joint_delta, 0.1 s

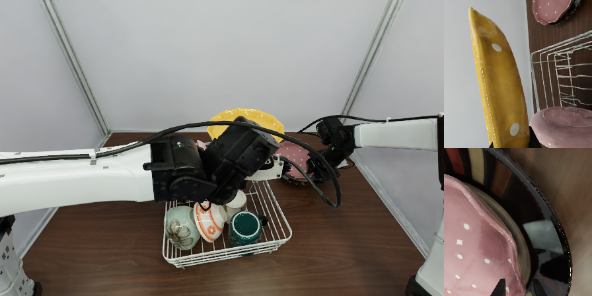R joints 10 110 74 -36 -4 84, 412 -320 44, 29 11 -95, -92 -26 -31, 22. L joints -73 109 100 -31 -51 57, 270 -35 279, 89 -24 -40, -39 9 -92, 16. Camera -87 5 582, 77 0 -63, 0 -100 0

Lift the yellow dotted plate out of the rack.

R509510499508515515502 L500500500500500500484
